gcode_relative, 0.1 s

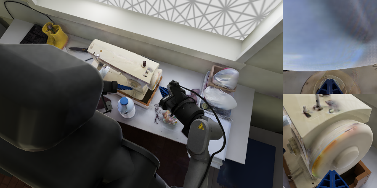R 333 -170 252, 41 76 -51, 88 -48 0, 0. L 289 -25 176, 46 -81 -37, -1 41 -91, 0. Camera 71 -205 962, 27 14 -95, 47 -88 0

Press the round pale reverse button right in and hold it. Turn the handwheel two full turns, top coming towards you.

T1 G91 G1 X1.1 Y3.9 Z-1.3
T2 G91 G1 X2.8 Y0.6 Z0.0
